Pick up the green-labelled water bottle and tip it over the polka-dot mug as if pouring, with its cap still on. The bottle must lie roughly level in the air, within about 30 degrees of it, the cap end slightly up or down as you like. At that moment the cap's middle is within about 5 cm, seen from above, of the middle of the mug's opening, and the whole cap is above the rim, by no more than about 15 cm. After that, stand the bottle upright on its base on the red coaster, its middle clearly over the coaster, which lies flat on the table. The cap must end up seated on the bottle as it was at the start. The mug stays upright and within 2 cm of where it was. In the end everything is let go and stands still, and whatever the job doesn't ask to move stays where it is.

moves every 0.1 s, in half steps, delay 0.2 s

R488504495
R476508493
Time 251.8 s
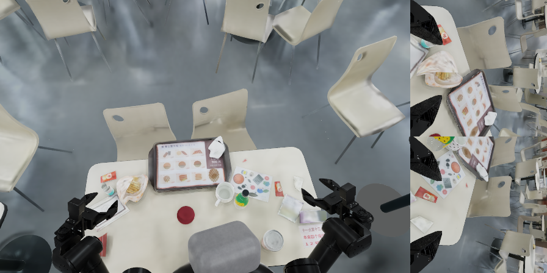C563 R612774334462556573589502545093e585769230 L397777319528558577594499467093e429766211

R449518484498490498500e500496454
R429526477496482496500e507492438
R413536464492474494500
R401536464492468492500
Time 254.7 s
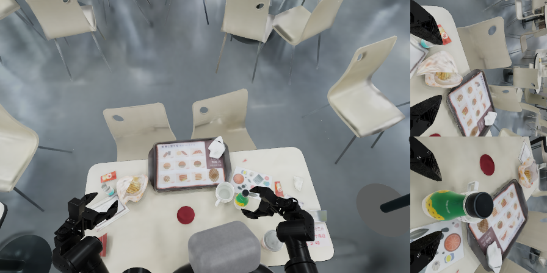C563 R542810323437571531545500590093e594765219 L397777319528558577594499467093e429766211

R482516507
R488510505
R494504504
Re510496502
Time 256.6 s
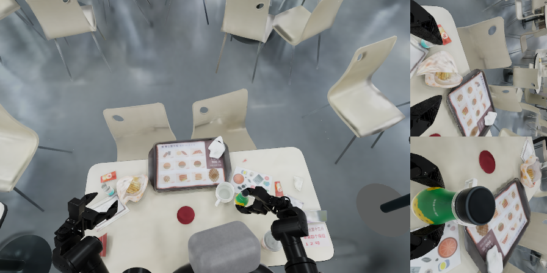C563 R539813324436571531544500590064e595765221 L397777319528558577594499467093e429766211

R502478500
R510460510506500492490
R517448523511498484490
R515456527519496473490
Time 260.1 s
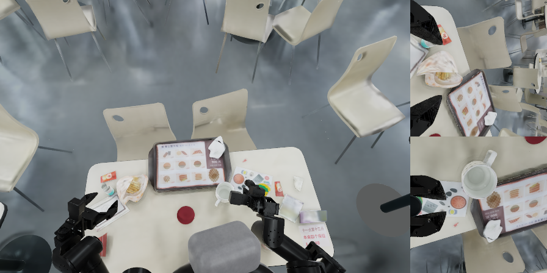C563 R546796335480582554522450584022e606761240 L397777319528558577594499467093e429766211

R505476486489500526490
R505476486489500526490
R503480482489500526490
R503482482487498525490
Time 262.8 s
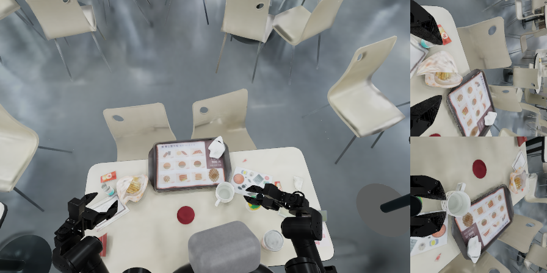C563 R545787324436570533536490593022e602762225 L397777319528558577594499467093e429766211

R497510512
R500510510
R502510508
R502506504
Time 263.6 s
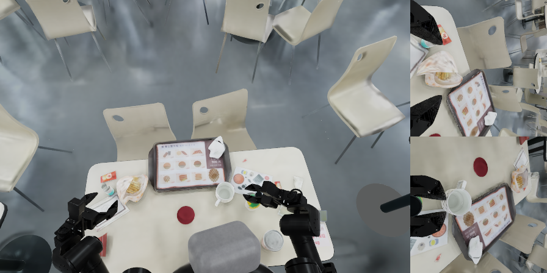C563 R544789326437571532536490593022e602763227 L397777319528558577594499467093e429766211

hold
R502500500500502500540
R502500500500502500540
R502500500500500500540
R502504500498500498540
R500504500498500500534
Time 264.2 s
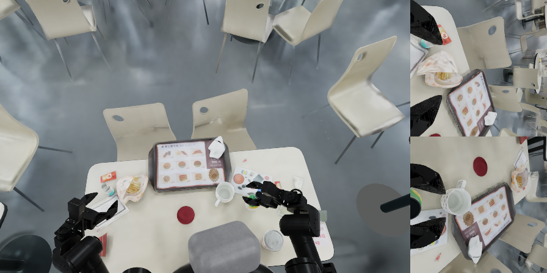C563 R544789326437570533536490593058e602763227 L397777319528558577594499467093e429766211

R498500500500500500523
R500500500500500500511
hold
hold
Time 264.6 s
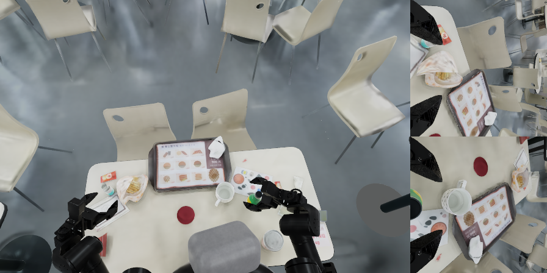C563 R544789326437571532536490593092e602763227 L397777319528558577594499467093e429766211

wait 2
R508500494
R516502491
R537506482498502500500
R553508472
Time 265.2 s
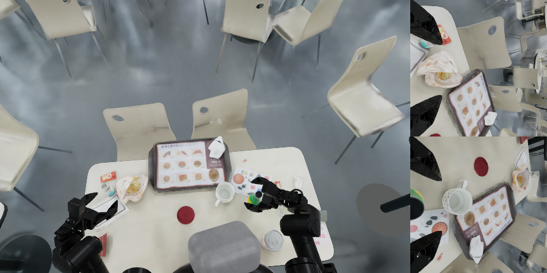C563 R546789326437571532536490593093e603762224 L397777319528558577594499467093e429766211

R570516467496506502500
R578524463492510504500
R574532465490512504500
R561534471490510504500
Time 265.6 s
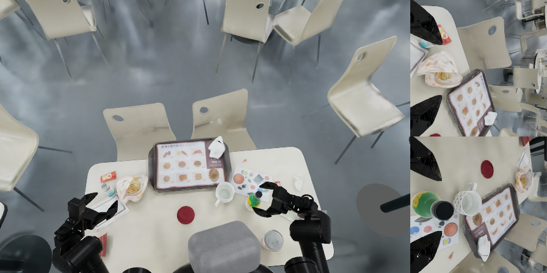C563 R560793319437571532540494591093e603760216 L397777319528558577594499467093e429766211

R537528482492508504500
R516522493494506502500
R502510498
R500504500
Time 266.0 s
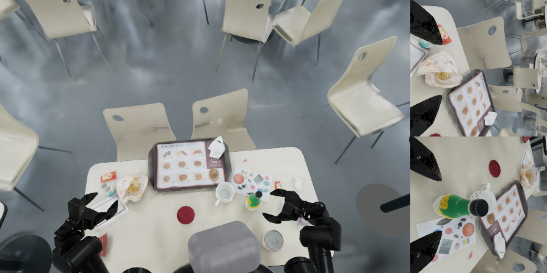C563 R566798315437571532545500589093e603759211 L397777319528558577594499467093e429766211

hold
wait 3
R492508506
R488516509
R471532517
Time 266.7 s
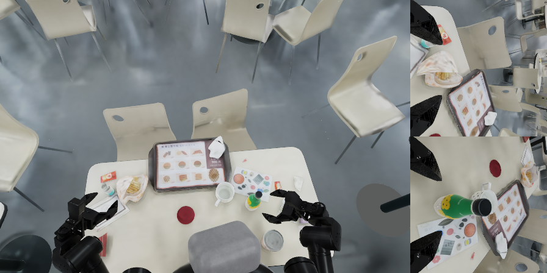C563 R566799316437571532545500589093e602759211 L397777319528558577594499467093e429766211

R459546522
R453546520
R457542518
R465532514
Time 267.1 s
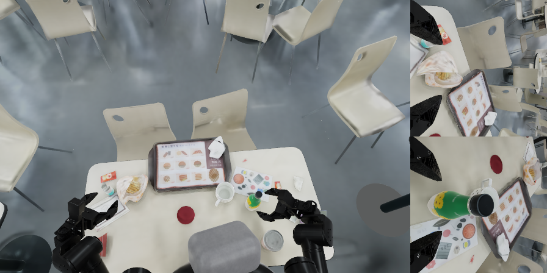C563 R560807320438571532546500589093e600761214 L397777319528558577594499467093e429766211

R472526511
R482516509
R488510505
R494502504
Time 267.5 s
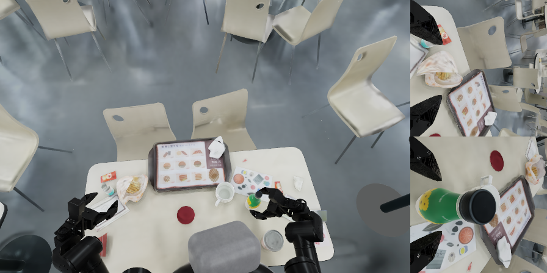C563 R554813322437571531545500589093e598763216 L397777319528558577594499467093e429766211

Re510496502
Re510496502
hold
hold
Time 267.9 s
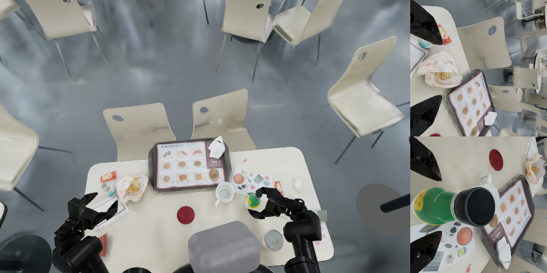C563 R554813323437571532545500589093e598763217 L397777319528558577594499467093e429766211

hold
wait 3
R500502500500500500460
R500500500500500500460
R500500500500500500460
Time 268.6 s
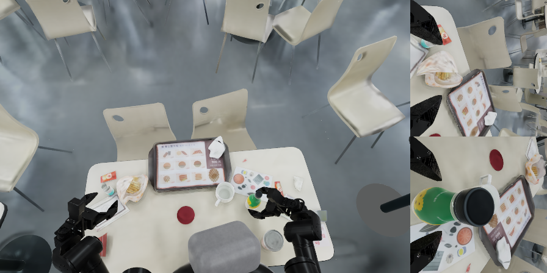C563 R553813323437571532545500589088e598763217 L397777319528558577594499467093e429766211

R500500500500500500460
R500502500500500500460
R500502500500500500460
R500500500500500500460
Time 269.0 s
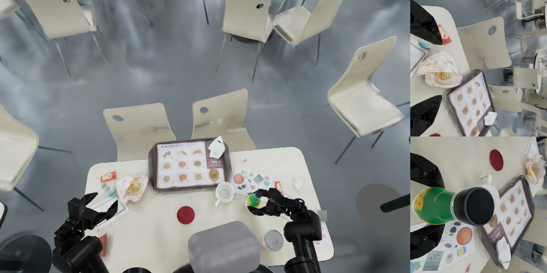C563 R553813323437571532545500589064e598763217 L397777319528558577594499467093e429766211

R500490500
R500480500
R497460514504498494490
R499444528511498486490
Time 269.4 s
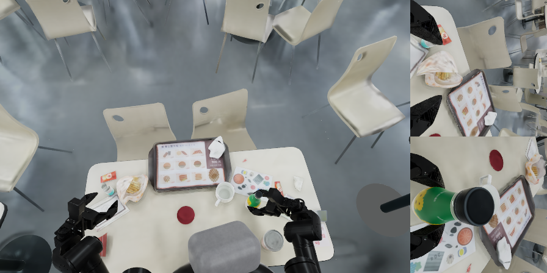C563 R553812322437571531545501589064e599763218 L397777319528558577594499467093e429766211

R494448538521494473490
R490464536526492461490
R487474531528492455490
R485476531528492455490
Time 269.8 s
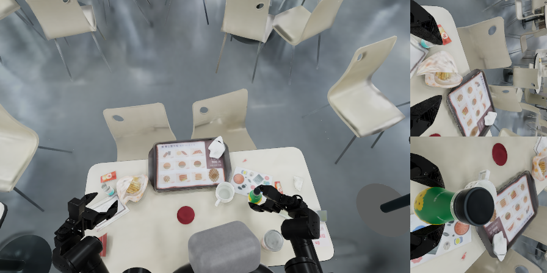C563 R555805328455580540541479589064e603762223 L397777319528558577594499467093e429766211

R485478531528492455490
R485478533528492455490
R482480535528490455490
R482482535526490453490
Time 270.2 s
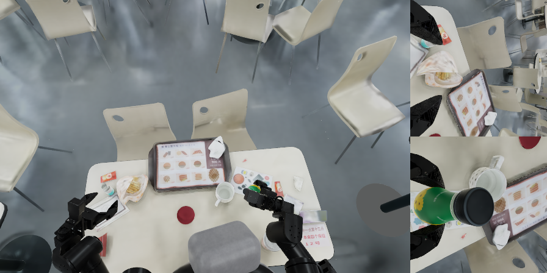C563 R554802335482582554525450583064e605761231 L397777319528558577594499467093e429766211

R486484537526492453490
R484484541528492455490
R486486541528494455490
R488486542526494453490
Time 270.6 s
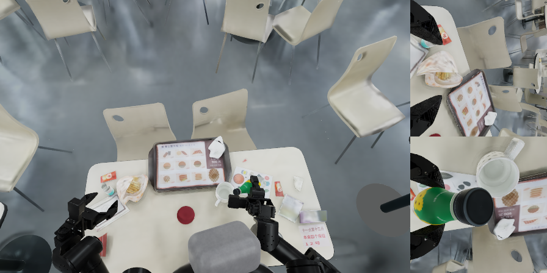C563 R553800341504574567503433574064e602763238 L397777319528558577594499467093e429766211

R488486542524494457490
R490486542524496461490
R492484542521496469490
R492484540517496477490
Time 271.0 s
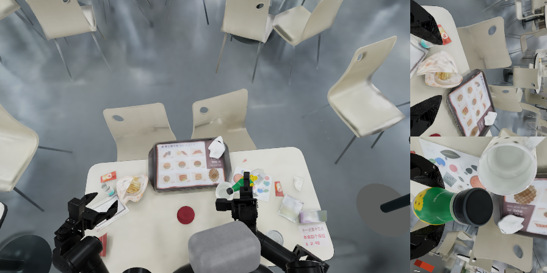C563 R552799348523557579477424561064e594766242 L397777319528558577594499467093e429766211

R494480536511498486490
R493480530506500494490
R497480520506500498490
R499484512
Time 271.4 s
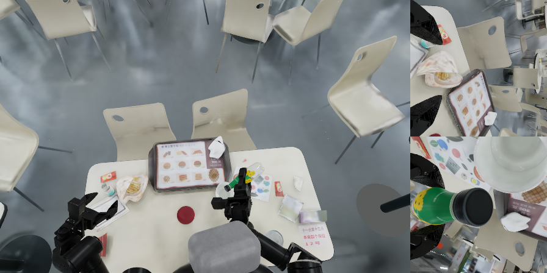C563 R551798354527549583467424556064e590767245 L397777319528558577594499467093e429766211

R502486508
R502488508
R502488508
R502488508
R502488506
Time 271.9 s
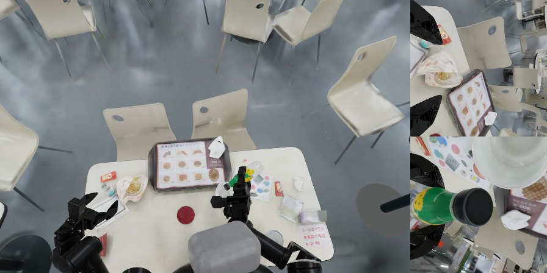C563 R550797354527549583467424556064e590767246 L397777319528558577594499467093e429766211

R502492504
R500496502
hold
hold
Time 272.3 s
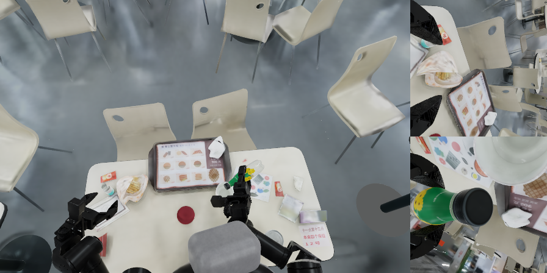C563 R551796355527548584467423555064e589767246 L397777319528558577594499467093e429766211

R488498493
R475498487
R445500468490500510490
R424500453481498519490
R410486452477494531490
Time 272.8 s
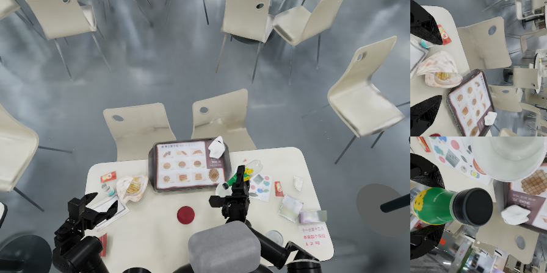C563 R546796352527550582469424557064e586768246 L397777319528558577594499467093e429766211

R410482450472494537490
R412476452472496539490
R412476454470496539490e463504514
R414476454470494539490e463502518
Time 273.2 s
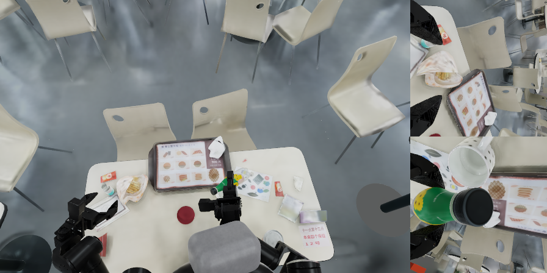C563 R528793342510570571485430570064e579769246 L397777319528558577594499467093e429766211

R412474456472494539490
R412482454470496539490
R414486452470496541490
R416492452470496541490
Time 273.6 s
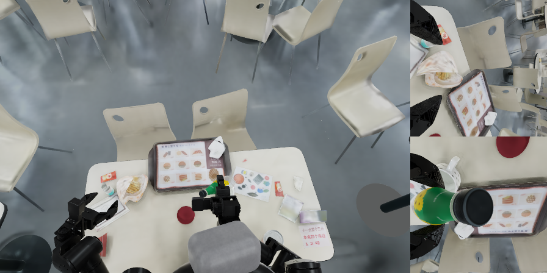C563 R511789332486583554500446584064e571770248 L397777319528558577594499467093e429766211

R416500450468494539490e481496517
R418508448466494541490e493496518
R422508455470494539490
R426516455468494539490
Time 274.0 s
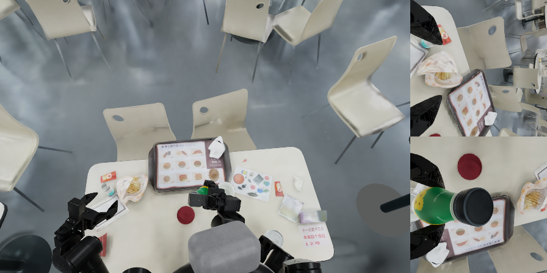C563 R494789323460585534510468594064e565770248 L397777319528558577594499467093e429766211

R428522451466494541490e495504478
R434534453468496535490e499504474
R438542455475496529490
R446550460483496517490
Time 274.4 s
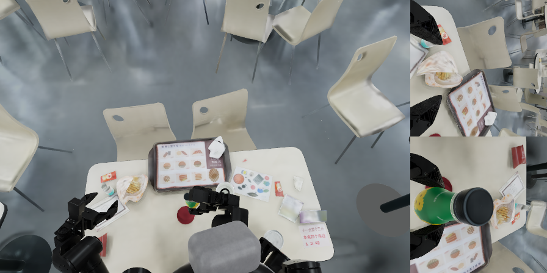C563 R479792315436576515513492599064e563770245 L397777319528558577594499467093e429766211

R458556462490498508490e503502480
R473542475e516502499
R487530477
R492514490
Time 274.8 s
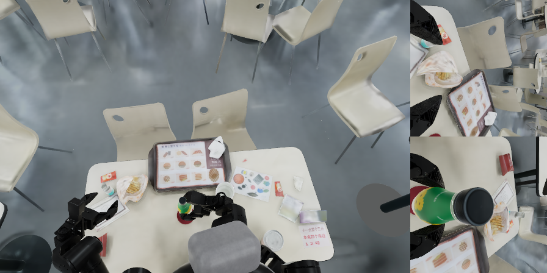C563 R471802310430571509513500599064e563771240 L397777319528558577594499467093e429766211

R493504488
R493500488
R493500488
R493500488
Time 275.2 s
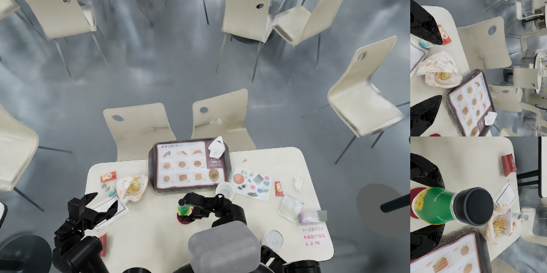C563 R471804310430571509513500599064e564771240 L397777319528558577594499467093e429766211

R493500488
R494498492
R496498494e506500506
R496498498
hold
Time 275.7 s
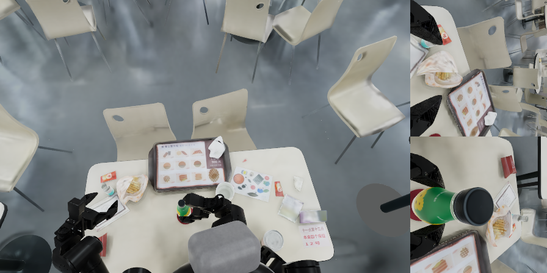C563 R470804308430571508512501599064e564771240 L397777319528558577594499467093e429766211

hold
hold
hold
hold
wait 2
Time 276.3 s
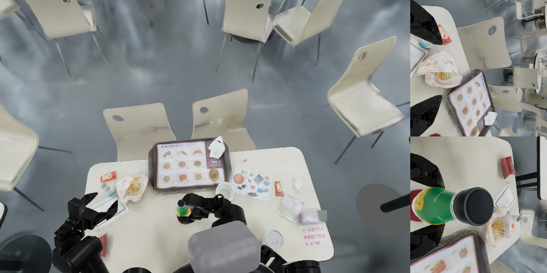C563 R470803308430571508512500599064e564771241 L397777319528558577594499467093e429766211

R500508498
R500514498
R502524498e522500511
R504530500e529498517
R504528502
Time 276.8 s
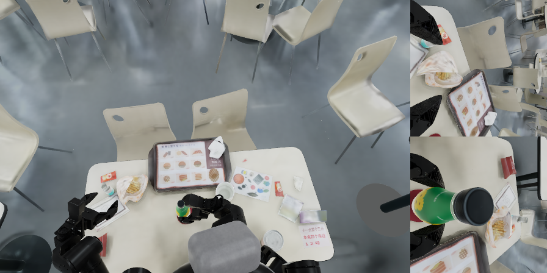C563 R469806308429570508512501599064e566771241 L397777319528558577594499467093e429766211

R500520500
R500516498
R502516498e523498517
R502512500e527496523
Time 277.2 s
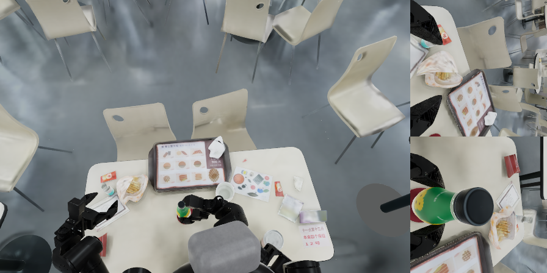C563 R469811308430571508512501599064e570771243 L397777319528558577594499467093e429766211

R504506502
hold
hold
hold
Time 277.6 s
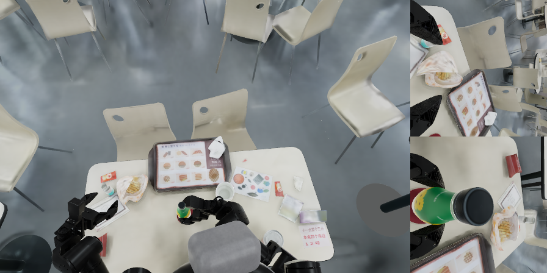C563 R469812308430571508512501599064e572770245 L397777319528558577594499467093e429766211

hold
R502500500500500498530
R500500500500500498530
R500500500500500500526
R500502498500500500512
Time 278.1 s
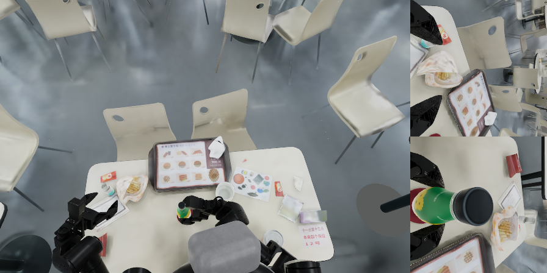C563 R470811308430571508511500599080e572770245 L397777319528558577594499467093e429766211

R502504498
hold
hold
hold
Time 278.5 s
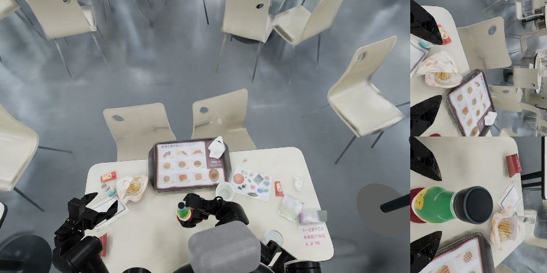C563 R469812308430571508511500599093e572770245 L397777319528558577594499467093e429766211

R508494500
R514488499
R528468497
R542454496e543492516
R552438498e553490522
R556430498
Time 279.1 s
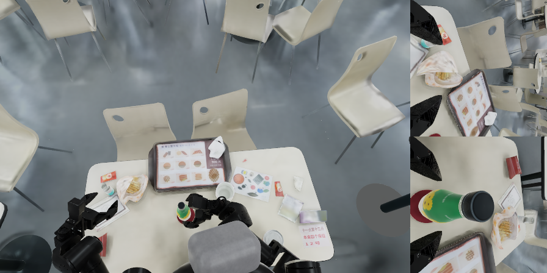C563 R475807307430571507512501599093e577770246 L397777319528558577594499467093e429766211

R548430498
R544438500
R528454501
R516470503
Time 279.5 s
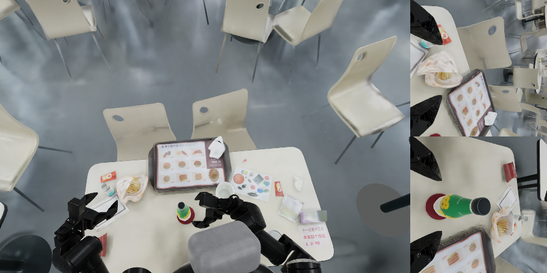C563 R486794306430571507511501599093e585768249 L397777319528558577594499467093e429766211

R508486502
R504494504
hold
hold
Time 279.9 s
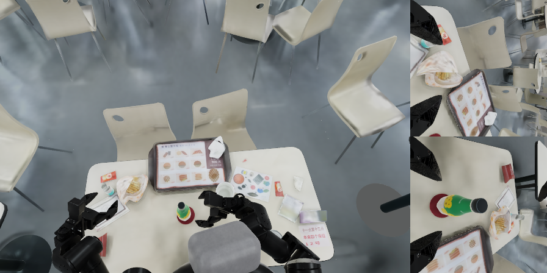C563 R488791306430571508512500599093e587767251 L397777319528558577594499467093e429766211

hold
hold
hold
hold
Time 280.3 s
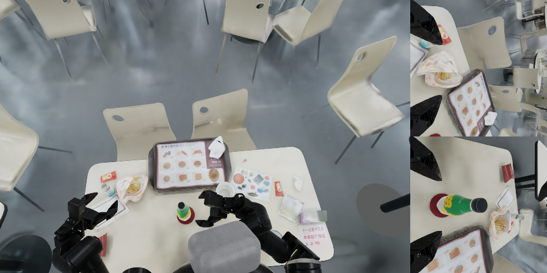C563 R488790306430571508512500599093e587767251 L397777319528558577594499467093e429766211

hold
hold
hold
hold
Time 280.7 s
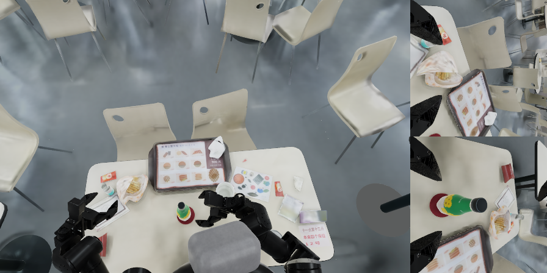C563 R488790306430571508512500599093e587767251 L397777319528558577594499467093e429766211

hold
hold
hold
hold
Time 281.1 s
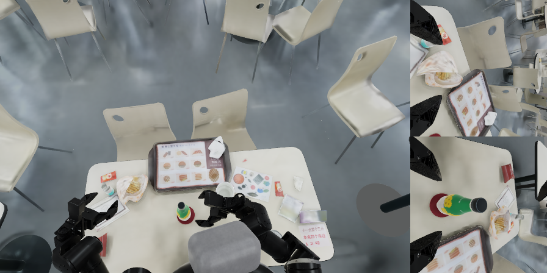C563 R488790306430571508511500599093e587767251 L397777319528558577594499467093e429766211

done
